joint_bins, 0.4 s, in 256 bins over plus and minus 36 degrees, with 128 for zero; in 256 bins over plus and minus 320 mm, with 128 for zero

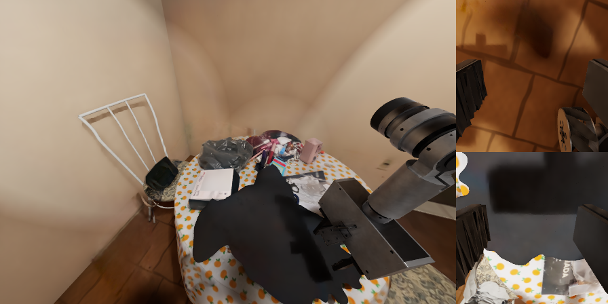R joints 58 45 3 -114 101 98 -4, 524 -234 119, 8 2 -100, 98 16 8, 64. L joints 69 101 -101 -81 12 44 -17, 404 447 -398, 23 1 -97, -2 -100 -1, 72. Base. Camera 364 0 510, 80 1 -60, 2 -100 0

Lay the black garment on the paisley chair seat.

122 153 109 136 104 106 139 191 128 128 128 128 128 128 128 255 128 128 129
